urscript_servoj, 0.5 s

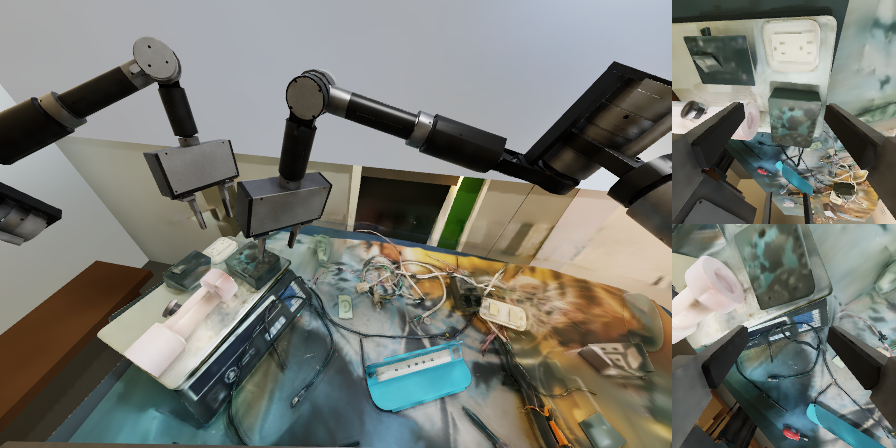R joints 11 102 13 -65 98 88 40, 469 126 235, 1 30 -96, 63 -75 -22, 60. L joints -14 65 -12 -79 -113 112 -122, 553 284 246, -22 -7 -97, 85 -51 -15, 60. Torso joints 374. Base. Head 0 42. Camera 142 -1 582, 76 1 -65, 1 -100 0
servoj([0.1919, 1.7716, 0.2343, -1.1341, 1.7116, 1.5294, 0.6972]) # right
rq_move(67) # right
servoj([-0.2365, 1.1287, -0.2026, -1.3822, -1.9733, 1.9576, -2.1217]) # left
rq_move(69) # left
set_torso([0.374])
set_base([0.000, 0.000, 0.0000])
set_head([-0.0003, 0.7334])

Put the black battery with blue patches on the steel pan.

servoj([0.2021, 1.7648, 0.2456, -1.1368, 1.7198, 1.5331, 0.6980]) # right
servoj([-0.2483, 1.1304, -0.2098, -1.3719, -1.9769, 1.9654, -2.1194]) # left
rq_move(68) # left
set_base([0.000, 0.000, 0.0001])
set_head([-0.0002, 0.7307])
